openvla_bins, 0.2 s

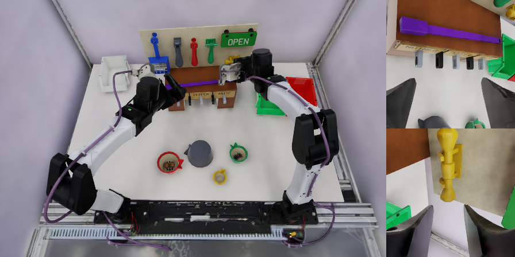R 216 -264 1000, -30 -48 83, -6 -85 -52, 41. L -71 -127 916, 30 -52 80, 80 -32 -51, 84. Camera 957, -3 -49 -87

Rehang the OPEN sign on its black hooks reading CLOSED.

131 136 119 121 123 143 125 147 118 127 133 137 111 254
